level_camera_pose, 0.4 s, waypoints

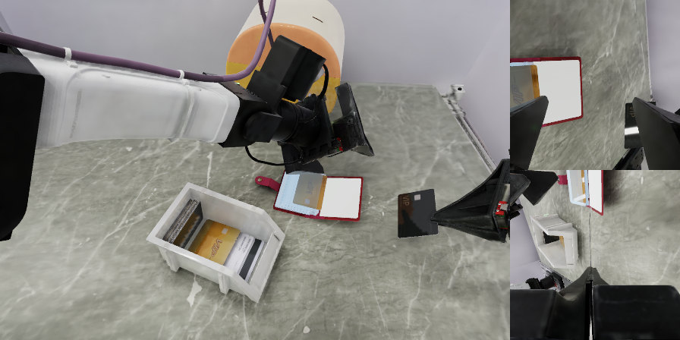R 277 376 255, -61 58 54, 58 79 -20, 0. L 157 389 377, 72 56 40, 67 -70 -22, 91. Camera 501, 2 75 66, 100 -3 0
R569594314439558554558579480000 L539597344572556540567430478091

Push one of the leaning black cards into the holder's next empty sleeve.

R569594314439559553558579480000 L541608342568563538572434480092
